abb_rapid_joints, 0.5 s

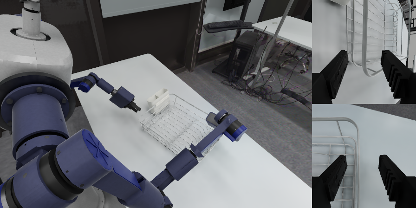R joints -46 85 89 -95 15 82 -14, 655 -276 124, 54 18 -82, 30 -95 -1, 34. L joints 68 85 -40 -115 4 59 -79, 359 88 110, 56 -55 -62, 20 -64 74, 34. Camera 80 -602 822, 37 64 -67, 87 -50 0
T_ROB_R: MoveAbsJ [-46.4,85.1,88.5,-95.4,14.8,82.2,-14.1], vmax, fine, tool0;
T_ROB_R: g_MoveTo 34.3;
T_ROB_L: MoveAbsJ [68.2,85.0,-39.8,-114.8,4.0,59.0,-79.1], vmax, fine, tool0;
T_ROB_L: g_MoveTo 34.3;

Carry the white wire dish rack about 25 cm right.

T_ROB_R: MoveAbsJ [-46.2,85.5,88.1,-93.4,14.8,80.4,-14.7], vmax, fine, tool0;
T_ROB_R: g_MoveTo 31.9;
T_ROB_L: MoveAbsJ [67.2,85.4,-39.9,-113.1,3.4,58.4,-79.2], vmax, fine, tool0;
T_ROB_L: g_MoveTo 31.4;
